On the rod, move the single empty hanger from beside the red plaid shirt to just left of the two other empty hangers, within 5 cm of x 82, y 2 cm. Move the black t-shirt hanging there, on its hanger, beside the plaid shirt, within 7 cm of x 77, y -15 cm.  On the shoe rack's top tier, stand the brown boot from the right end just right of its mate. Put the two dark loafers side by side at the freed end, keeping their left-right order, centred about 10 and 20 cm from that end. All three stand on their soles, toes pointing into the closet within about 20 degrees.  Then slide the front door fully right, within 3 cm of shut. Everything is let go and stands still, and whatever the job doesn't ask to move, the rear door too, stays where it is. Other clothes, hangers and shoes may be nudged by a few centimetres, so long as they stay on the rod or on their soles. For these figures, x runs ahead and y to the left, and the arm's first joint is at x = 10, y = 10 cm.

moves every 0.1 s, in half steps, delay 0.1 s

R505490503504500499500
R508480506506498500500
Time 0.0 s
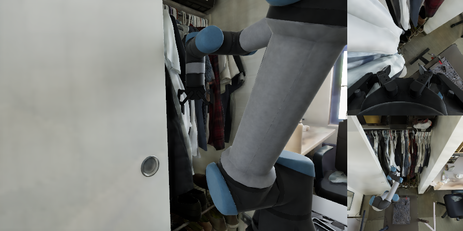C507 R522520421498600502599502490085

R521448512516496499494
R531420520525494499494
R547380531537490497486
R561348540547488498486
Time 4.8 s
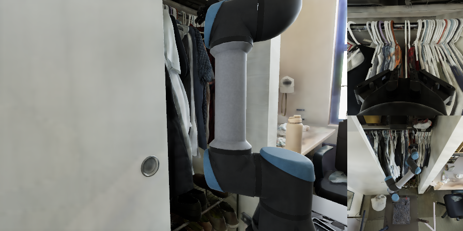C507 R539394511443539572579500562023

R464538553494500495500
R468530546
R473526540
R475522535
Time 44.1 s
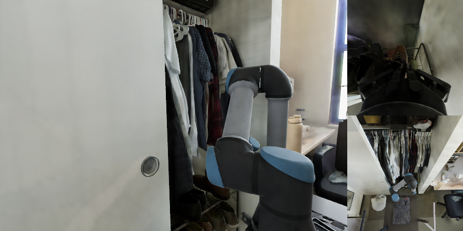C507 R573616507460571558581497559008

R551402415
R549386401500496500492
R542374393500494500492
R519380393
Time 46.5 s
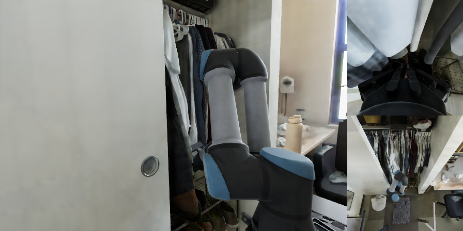C507 R510600448447570547564497576009

R429616547
R427594554
R426578559
R438560551
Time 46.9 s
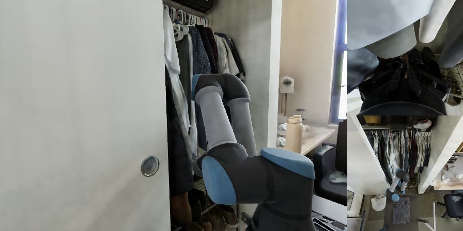C507 R503612452447570547564497576009

R448548541
R461538531
R470532524
R479524515
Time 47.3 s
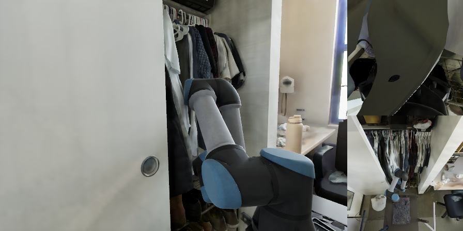C507 R496618458447570548564497576009

R486518509
R493514504497500499526
R496510501497500499526
R497508499497500499526
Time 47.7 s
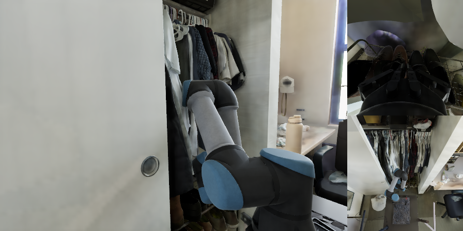C507 R494620460447570547564497577009

R499508498497500499526
R499506498499500498517
R499504498
hold
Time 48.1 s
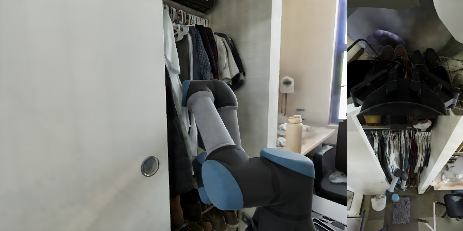C507 R494620460447571547564497577034

hold
hold
hold
R506496494
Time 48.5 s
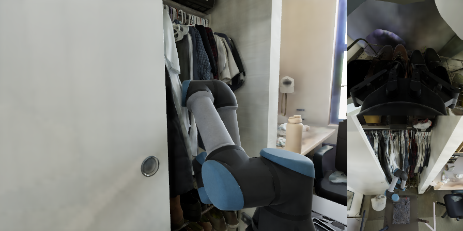C507 R494621459447571547564497577034

R513490490
R530474474
R544460461
R560446450
R571436440
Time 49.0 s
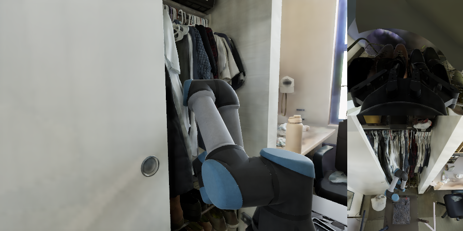C507 R498618456448571547564497577034

R575438445
R577442451501502497500
R579458478500504494500
R580472502500508487500
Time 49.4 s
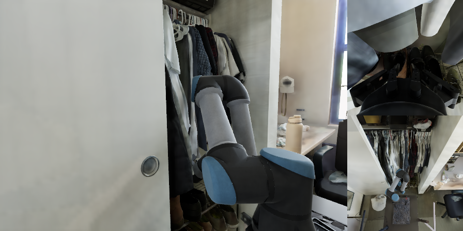C507 R507612450448571547564497576034

R594488540499514477500
R607502569501518468500
R621514592501522462500
R630520608499524456500
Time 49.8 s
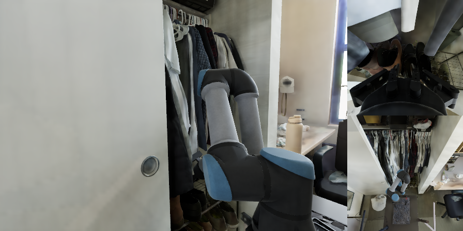C507 R516611453456575549567492573034

R618532618501522462500
R605542622500518466500
R579554618499514477500
R557562614500508485500
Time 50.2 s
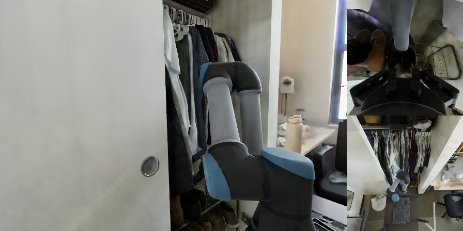C507 R530615466473581552571481567034

R535558592500506492500
R523550573
R512534546
R508520527
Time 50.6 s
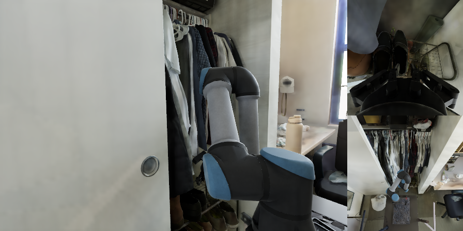C507 R536622479479582553572477565034

R505512515
R502506508
R501502504
hold
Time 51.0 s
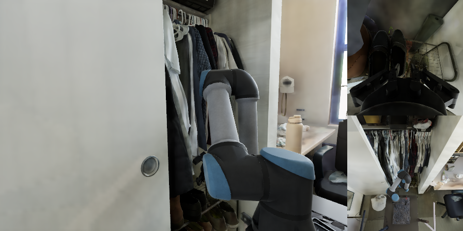C507 R536623481479582553573477565034

hold
hold
R497510505
R493520513
R484550530500500500494
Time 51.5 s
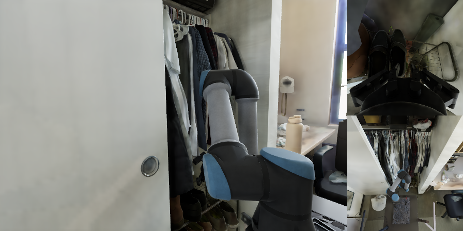C507 R536624481479583552573477565034

R474574546500500500494
R472586553500500500488
R471590555500500500488
R474584552502500499485
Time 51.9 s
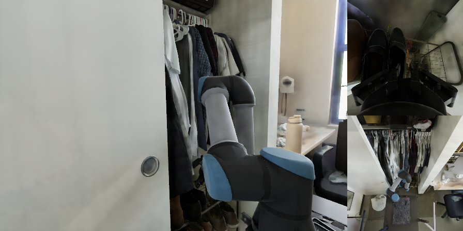C507 R533633486479583552573477565028

R477578547502500499487
R480566542502500499491
R483556534500500500493
R487538525500500500493
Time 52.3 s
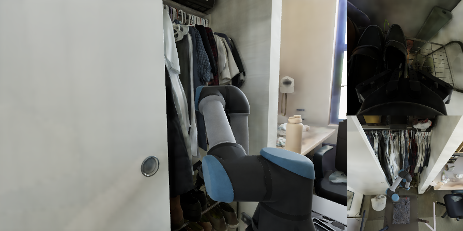C507 R531642492479582553573477565015

R490526516500500500494
R494514508500500500485
R497508503500500500485
R498504501500500500490
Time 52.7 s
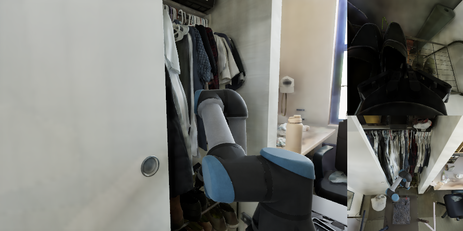C507 R530645494479582553573477564009

R498504501500500500491
R499492498502500499494
R501482497504502499494
R503472497506502498494
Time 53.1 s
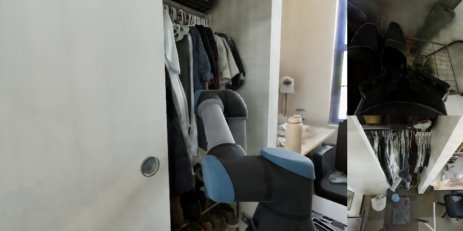C507 R530645494480582553573477564006

R505464496506504498494
R504466499506502498494
R503472501
R501480502
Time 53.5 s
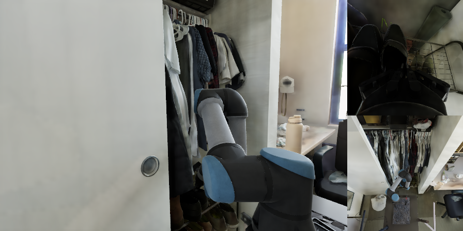C507 R531642493481582554574475563006

R499484503
R499486503
R499488503
R499492503
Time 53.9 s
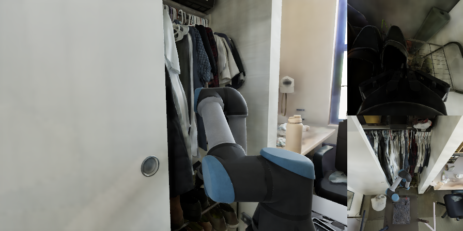C507 R531641493481581555574475563006

R499496503
hold
hold
hold
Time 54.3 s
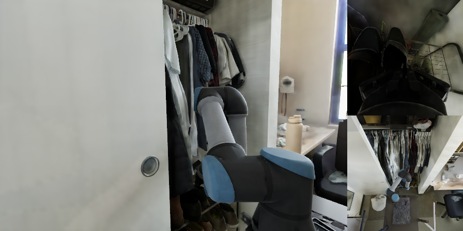C507 R531640494481581556574474563006

hold
R512502505
R521502508501500502494
R554502519503502503494
R582504529506502506494
R622504544509502508494
R655506554510502512494
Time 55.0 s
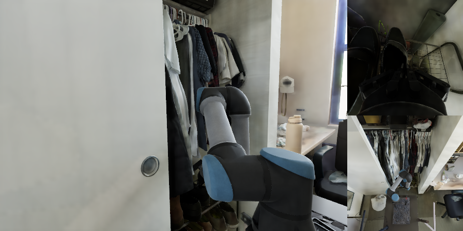C507 R537639497480580557574474562006

R679506570512502511494
R693508582510502512494
R694512597509504510494
R690514606507504508494
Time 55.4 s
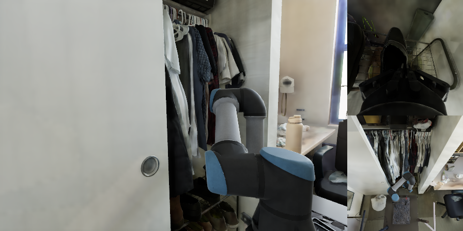C507 R558639506477576561576475560006

R671516604504504507494
R652516597504502505494
R613520582501502502494
R582522567497500499494
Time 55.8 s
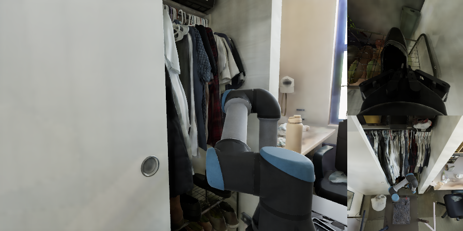C507 R578641519476574563577475558006

R551524551495500497494
R529526539492500496494
R517522526492500496494
R509520514
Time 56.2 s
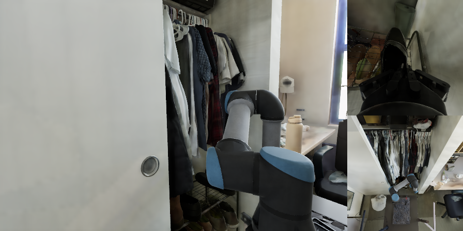C507 R584642525477575562577475559006

R504516507496500499514
R501514502498500501508
R499512498498500501508
R499510496498500501508
